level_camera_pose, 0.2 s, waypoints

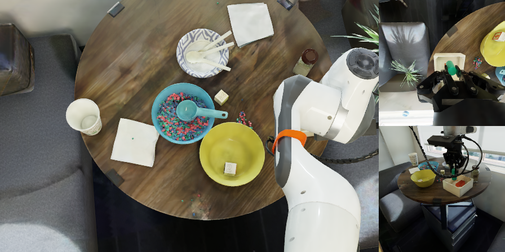R 328 1121 326, 1 100 0, -100 1 -10, 29. Camera 1255, 0 97 25, 100 0 0
R582780332501600500400501490029

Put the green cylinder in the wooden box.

R582780332500600500401500489000
